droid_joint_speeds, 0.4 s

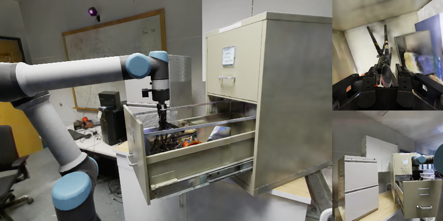R joints -222 -109 105 -86 -90 187, 352 -140 358, 0 1 -100, 76 65 0, 30. Camera -245 -558 594, 81 54 -23, 54 -84 -5

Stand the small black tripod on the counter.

[-0.05, -0.02, -0.10, 0.10, 0.00, -0.69, 1.00]
